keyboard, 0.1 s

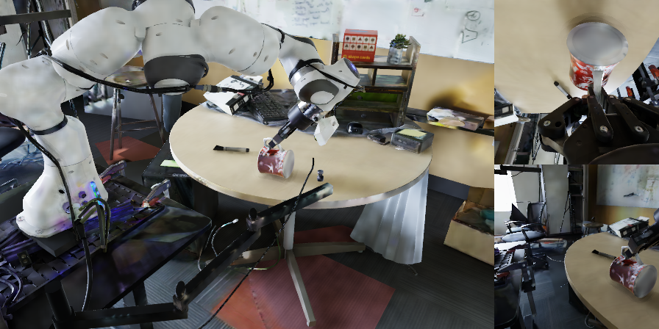R 86 536 1094, -55 78 31, -47 2 -88, 14. Camera 656, 0 49 87, 100 0 0

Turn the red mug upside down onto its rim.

> a8 w4 k2 l4 x14
